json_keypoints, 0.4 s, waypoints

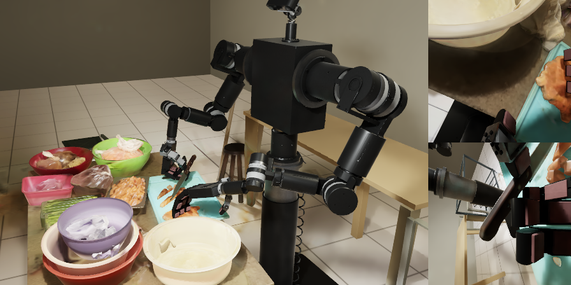R 359 -365 94, 25 83 -50, -53 -32 -79, 0, tips -19 94 159, -26 127 155, -16 94 83, -13 113 60. L 413 23 66, -52 -60 -61, -84 24 48, 117, tips -35 -91 164, 58 -215 209, 53 -241 183, 46 -262 153. Base. Camera 1067 1356 926, -42 -84 -34, -89 45 0
{"right": {"points": [330.0, -464.6, 153.6, 364.7, -361.8, 101.5, 354.2, -368.1, 85.7], "thumb": [-18.9, 93.6, 159.2], "index": [-25.7, 126.8, 155.1], "middle": [-15.7, 93.9, 83.0], "ring": [-12.6, 113.3, 59.7]}, "left": {"points": [475.5, 95.0, 139.2, 355.2, 39.7, 99.5, 470.8, 6.3, 33.3], "thumb": [-34.5, -91.2, 163.5], "index": [57.7, -214.8, 208.6], "middle": [53.3, -241.0, 183.1], "ring": [46.4, -261.6, 153.5]}, "base": [0.0, 0.0, 0.000]}

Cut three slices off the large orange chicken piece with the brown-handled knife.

{"right": {"points": [332.9, -464.4, 172.6, 365.0, -360.7, 120.4, 354.5, -367.3, 104.7], "thumb": [-18.1, 93.7, 159.0], "index": [-25.9, 127.0, 155.3], "middle": [-15.3, 93.6, 82.7], "ring": [-12.4, 113.2, 59.6]}, "left": {"points": [475.6, 95.2, 139.1, 355.2, 39.8, 99.6, 470.8, 6.2, 33.3], "thumb": [-34.3, -91.1, 163.9], "index": [57.7, -214.9, 208.6], "middle": [53.2, -241.1, 183.2], "ring": [47.0, -261.8, 153.6]}}
